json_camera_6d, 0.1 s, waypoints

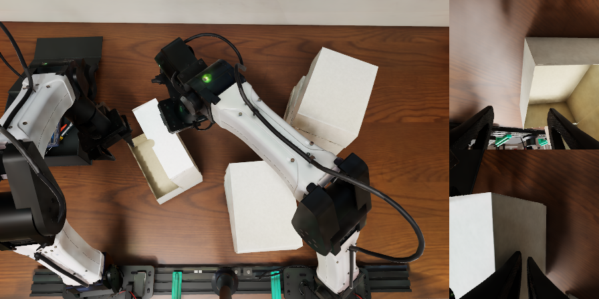R -113 -65 678, -44 18 88, 80 -36 48, 3. L -249 2 726, 28 49 83, 84 -54 4, 50. Camera 790, 3 -33 -94
{"right": {"position": [-0.113, -0.065, 0.678], "rotation": [-0.402, -0.916, -0.011, 0.802, -0.358, 0.478], "gripper": 0.003}, "left": {"position": [-0.249, 0.002, 0.726], "rotation": [-0.471, -0.679, 0.563, 0.837, -0.545, 0.044], "gripper": 0.050}}

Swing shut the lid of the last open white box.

{"right": {"position": [-0.113, -0.067, 0.672], "rotation": [-0.394, -0.919, -0.025, 0.803, -0.357, 0.478], "gripper": 0.004}, "left": {"position": [-0.261, 0.017, 0.713], "rotation": [-0.481, -0.744, 0.464, 0.827, -0.561, -0.043], "gripper": 0.009}}
